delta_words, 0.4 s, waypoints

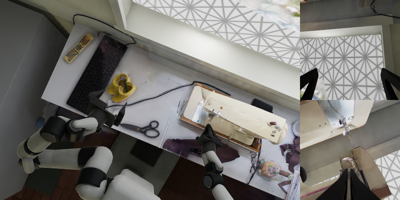R 271 1147 -18, 13 53 84, -84 -38 38, 4. L -123 900 86, 42 62 66, -85 0 53, 89. Camera 1349, 1 100 9, 100 -1 0

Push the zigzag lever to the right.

R right 10 up 18 near 6 tipnear 8 cw 1 tipright 14 close 4 L close 1
